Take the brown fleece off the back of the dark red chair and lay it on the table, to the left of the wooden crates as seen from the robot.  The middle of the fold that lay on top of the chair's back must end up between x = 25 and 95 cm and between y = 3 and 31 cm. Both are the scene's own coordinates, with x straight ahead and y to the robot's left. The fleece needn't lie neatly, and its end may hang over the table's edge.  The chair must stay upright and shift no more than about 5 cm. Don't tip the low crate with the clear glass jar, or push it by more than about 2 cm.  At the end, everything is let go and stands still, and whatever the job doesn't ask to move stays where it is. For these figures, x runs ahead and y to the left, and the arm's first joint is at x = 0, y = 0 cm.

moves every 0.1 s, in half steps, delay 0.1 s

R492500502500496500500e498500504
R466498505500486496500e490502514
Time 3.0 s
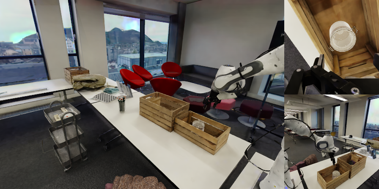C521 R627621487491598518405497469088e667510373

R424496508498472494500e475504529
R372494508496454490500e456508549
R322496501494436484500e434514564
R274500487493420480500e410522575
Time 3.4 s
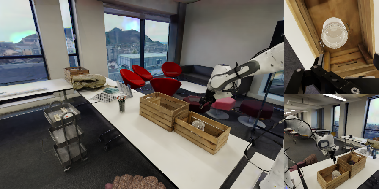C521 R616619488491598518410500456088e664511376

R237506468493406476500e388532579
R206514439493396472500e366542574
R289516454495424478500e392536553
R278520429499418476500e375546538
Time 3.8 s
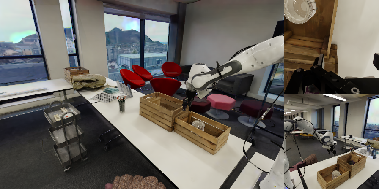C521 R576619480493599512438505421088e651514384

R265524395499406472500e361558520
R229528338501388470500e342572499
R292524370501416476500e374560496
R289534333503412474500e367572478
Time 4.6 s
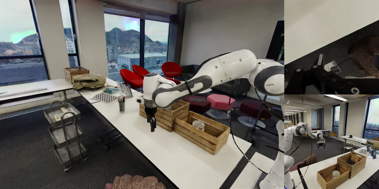C521 R510627429503600509525508404088e616530380

R399532329505432480500e422572444
R402538297505428480500e422580428
R418542287505426480500e430584422
R431542272505424480500e437588412
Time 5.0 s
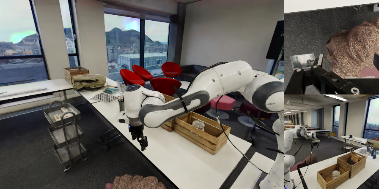C521 R493633396507599512560506420088e604540369

R447542278507430482500e447586412
R466538319506442484500e458574425
R479526387506458488500e471556451
R489514456504476492500e483536479
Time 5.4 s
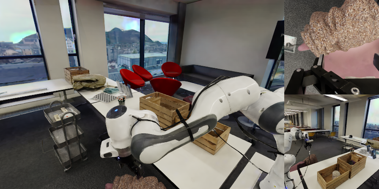C521 R486639360509598516583501444088e598549357

R494502502502488494500
R499496520502494496500
R503494520
R506496512
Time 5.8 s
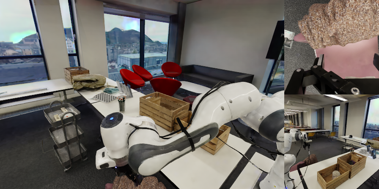C521 R484640357509598517587501450088e596553354

R508498508
R506500504
R504500504
hold
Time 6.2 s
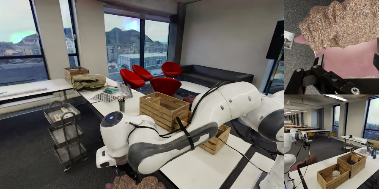C521 R485640358510598518587500451088e596553354

hold
hold
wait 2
R500522514506498496470
R501540528512494492470
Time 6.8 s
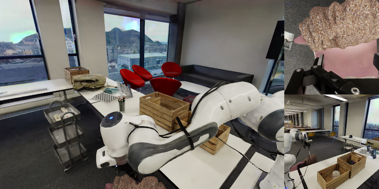C521 R485640358510598519587500451086e595554354

R499560542518492491474
R497570548522490491483
R494574552524490491493
R494570552524488491500
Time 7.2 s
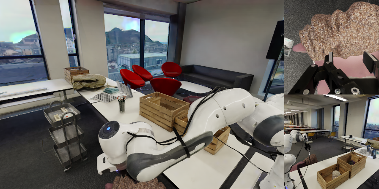C521 R486648364514595527589499455058e593559354

R494566552526488489500
R496562550528486489500
R497564544522490493500
R499562538516494496500
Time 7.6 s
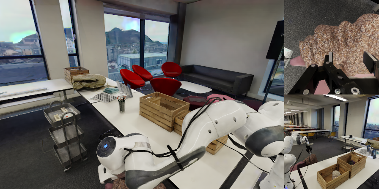C521 R486658371518591537591499459058e590567354

R497544526510496500500
R495536524506496502500
R493530520504496504500
R493530518502496504500
